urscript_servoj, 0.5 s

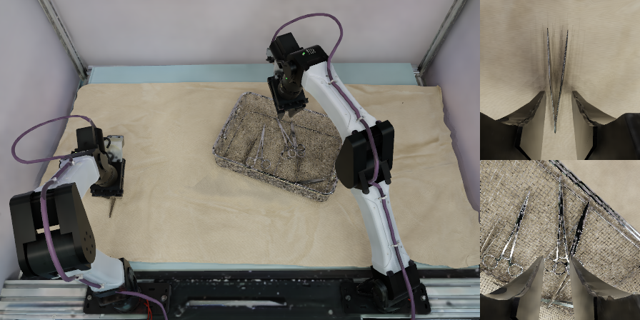R joints 25 140 141 -71 2 8, 473 -87 110, 34 11 -93, 29 -96 -1, 26. L joints 14 87 45 -29 -1 14, 270 381 22, 34 8 -94, 1 -100 -8, 25. Camera -174 27 934, 52 1 -86, 0 -100 -1
servoj([0.4403, 2.4436, 2.4587, -1.2316, 0.0412, 0.1350]) # right
rq_move(175) # right
servoj([0.2437, 1.5123, 0.7855, -0.5015, -0.0132, 0.2530]) # left
rq_move(179) # left

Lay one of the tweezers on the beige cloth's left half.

servoj([0.4417, 2.4596, 2.4635, -1.2258, 0.0455, 0.1313]) # right
rq_move(174) # right
servoj([0.2380, 1.4498, 0.8891, -0.6480, -0.0161, 0.2496]) # left
rq_move(175) # left
